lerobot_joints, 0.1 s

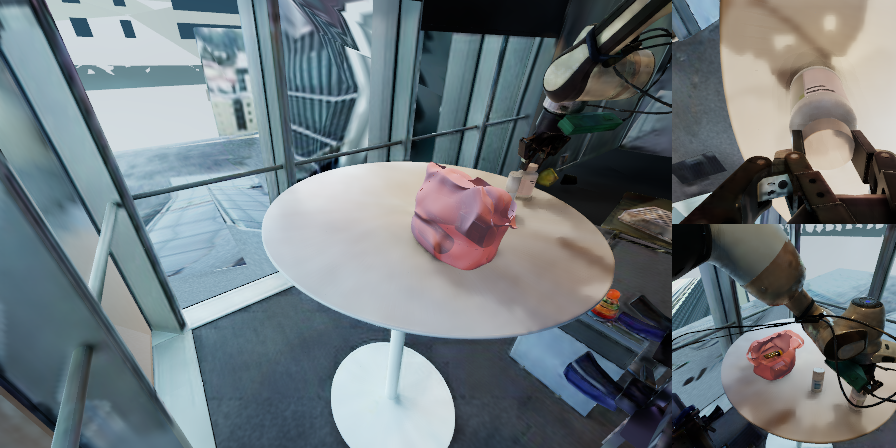R joints -19 37 -9 -102 8 151 -9, 640 -330 102, 21 -11 -97, 39 92 -2, 39. Camera 270 570 382, 74 -44 -51, -52 -85 -4
{"j1.pos": -18.7, "j2.pos": 37.3, "j3.pos": -9.4, "j4.pos": -101.5, "j5.pos": 7.7, "j6.pos": 151.3, "j7.pos": -8.8, "grip.pos": 44}

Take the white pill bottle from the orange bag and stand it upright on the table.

{"j1.pos": -19.0, "j2.pos": 38.3, "j3.pos": -9.0, "j4.pos": -101.4, "j5.pos": 8.1, "j6.pos": 152.6, "j7.pos": -9.0, "grip.pos": 0}
